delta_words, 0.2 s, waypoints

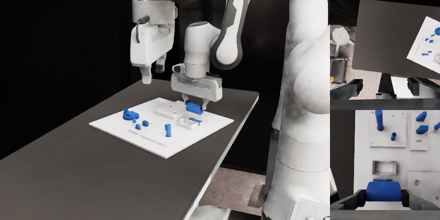R 107 452 1203, -1 100 1, -76 -1 65, 56. L -25 214 772, -1 100 -1, 27 1 96, 78. Camera 530, 0 37 93, 100 0 0

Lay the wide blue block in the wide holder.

R left 24 down 3 near 24 cw 1 tipright 1 close 41
